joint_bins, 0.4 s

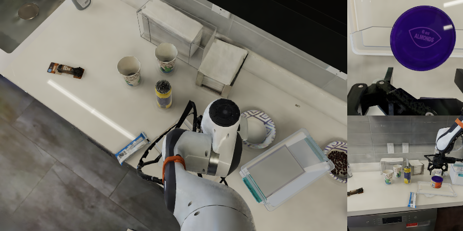R joints -4 10 9 -131 -7 146 38, 548 49 86, 8 -3 -100, 47 88 1, 88. Camera 298 95 959, 31 11 -94, 35 -94 1

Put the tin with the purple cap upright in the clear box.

131 130 127 120 123 138 135 255
